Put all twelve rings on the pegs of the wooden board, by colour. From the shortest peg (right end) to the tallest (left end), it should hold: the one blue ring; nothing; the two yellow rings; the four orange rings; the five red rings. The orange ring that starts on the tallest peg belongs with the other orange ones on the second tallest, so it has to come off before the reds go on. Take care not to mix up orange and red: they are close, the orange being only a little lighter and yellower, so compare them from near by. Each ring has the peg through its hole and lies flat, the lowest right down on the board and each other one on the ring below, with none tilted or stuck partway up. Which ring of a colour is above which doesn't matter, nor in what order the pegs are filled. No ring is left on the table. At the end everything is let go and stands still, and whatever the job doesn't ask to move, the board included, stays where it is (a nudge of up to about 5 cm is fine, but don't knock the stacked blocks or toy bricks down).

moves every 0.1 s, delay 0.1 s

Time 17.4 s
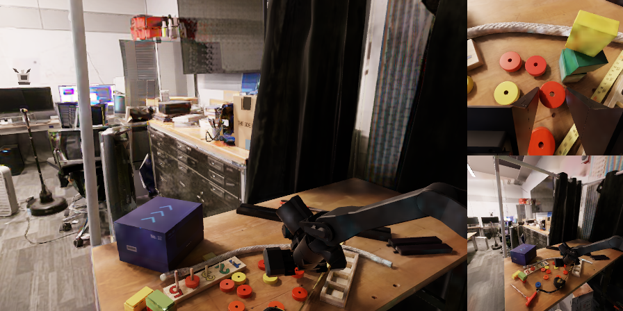C515 R531613408491578562599501514033

R494495499
hold
hold
hold
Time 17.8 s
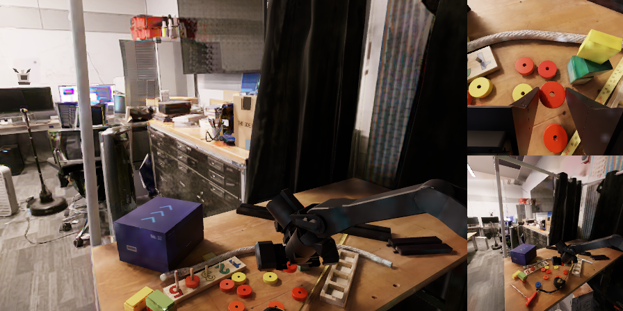C515 R529612407491578562599501513033

R497499500
R488497502500497499500
R475493504500494500500
R462489505500492500500
R452487503500489500500
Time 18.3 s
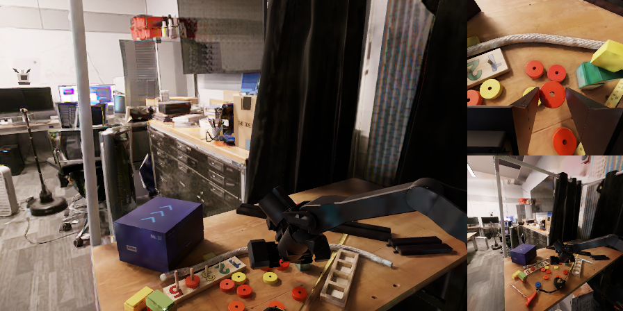C515 R521610409487578561598500520033

R444486501500487500500
R439486499500486500500
R436487494500485500500
R436488489501485500500
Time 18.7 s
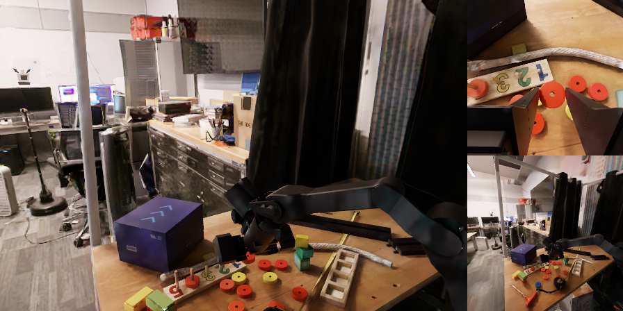C515 R497605408476578558593500538033

R437491485500485500500
R441493482500485500500
R447494480500486501500
R455495479501488501500
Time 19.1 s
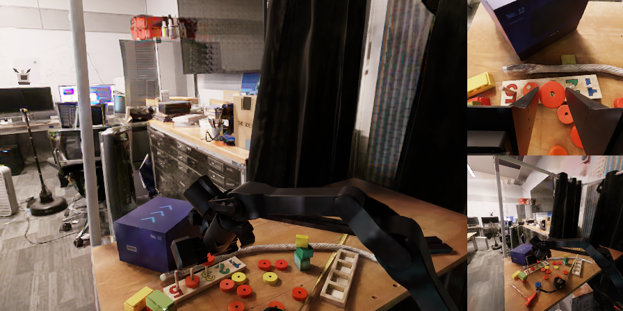C515 R473602400465578552583500556033

R464497480500490500500
R474498484500493500500
R484499490500496500500
R494499497
